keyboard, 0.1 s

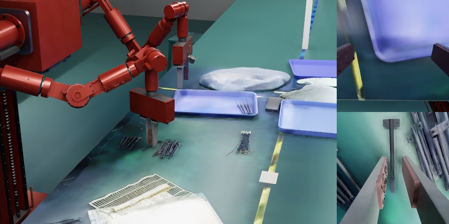R -55 811 1686, 0 100 0, 75 0 -66, 17. L 61 759 2153, 2 100 -1, -27 0 -96, 94. Camera 831, 0 39 92, 100 0 0

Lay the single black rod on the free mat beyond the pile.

R> a1 x2
